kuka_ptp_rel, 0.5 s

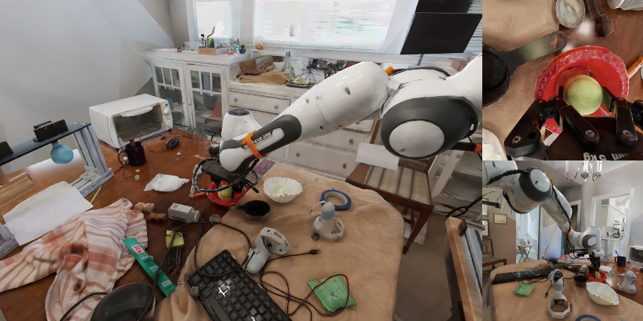R joints 4 73 -12 -58 17 140 72, 804 -49 40, 18 0 -98, 98 13 18, 62. Camera 386 519 616, 45 -73 -52, -85 -52 0

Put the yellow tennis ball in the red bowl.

PTP_REL {A1 0.01, A2 -0.08, A3 0.04, A4 -0.45, A5 0.18, A6 0.40, A7 -0.19}
GRIP(73.1)
